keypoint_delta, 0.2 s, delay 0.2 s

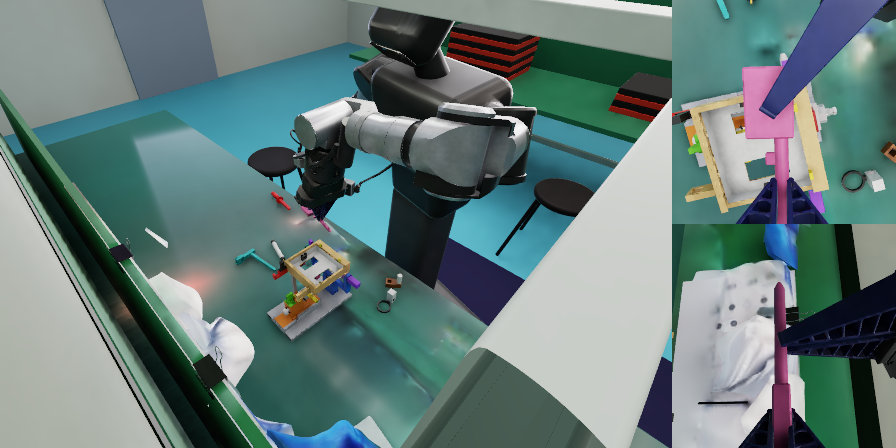R -66 584 733, -7 0 -100, 0 -100 0, 10. L -40 574 691, -13 97 22, 86 0 52, 7. Camera 871, 0 65 76, 100 0 0

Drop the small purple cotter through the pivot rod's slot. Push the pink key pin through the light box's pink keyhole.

R500500500500490500500510500 L500500500512500508487500492
